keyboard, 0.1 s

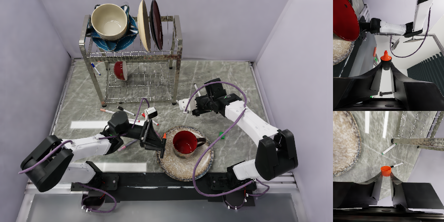R 163 812 513, -48 79 39, -20 -53 82, 25. L -3 733 278, 98 0 -20, 1 -100 1, 26. Camera 956, 2 86 51, 100 -2 0

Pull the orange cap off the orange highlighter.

R> d13 f17 w8 k6 e3 l5 x25 L> x26
